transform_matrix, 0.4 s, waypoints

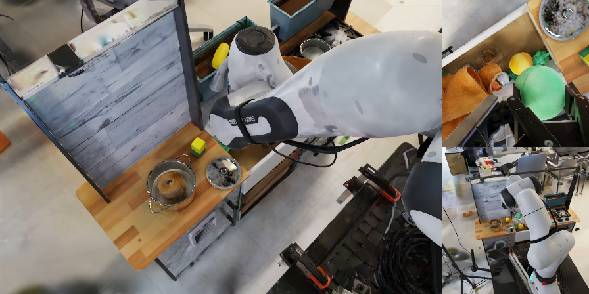R 666 -4 142, 10 -8 -99, 52 86 -2, 51. Camera 345 360 944, 34 -30 -89, -67 -74 0
matrix: -0.849 0.518 0.103 0.666 0.511 0.855 -0.081 -0.004 -0.130 -0.016 -0.991 0.142; gripper: 0.051

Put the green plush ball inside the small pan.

matrix: -0.849 0.492 0.192 0.699 0.480 0.871 -0.106 -0.168 -0.220 0.002 -0.976 0.145; gripper: 0.011
